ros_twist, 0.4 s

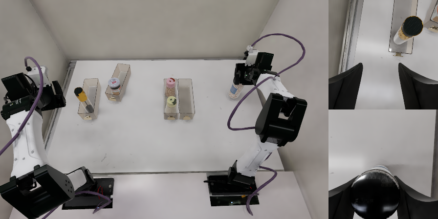R 483 -413 133, 74 1 -67, 1 -100 0, 57. L 300 429 231, 75 14 -65, 18 -98 0, 64. Camera -131 -2 849, 52 -2 -85, -2 -100 1

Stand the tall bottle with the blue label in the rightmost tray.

right_twist: {linear: {x: -0.004, y: 0.097, z: 0.102}, angular: {x: 0.00, y: -0.06, z: 0.02}}
right_gripper: {position: 0.039}
left_twist: {linear: {x: 0.000, y: 0.000, z: 0.000}, angular: {x: 0.00, y: 0.00, z: 0.00}}
left_gripper: {position: 0.065}
